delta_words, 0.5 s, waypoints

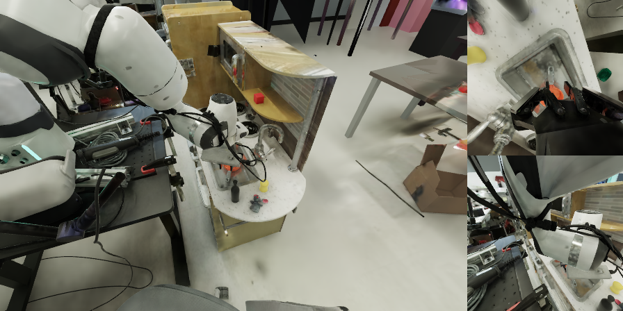R -34 653 581, 0 100 9, -98 -2 21, 43. Camera 662, 0 71 70, 100 0 0

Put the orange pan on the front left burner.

R right 7 down 54 tipright 1 open 1
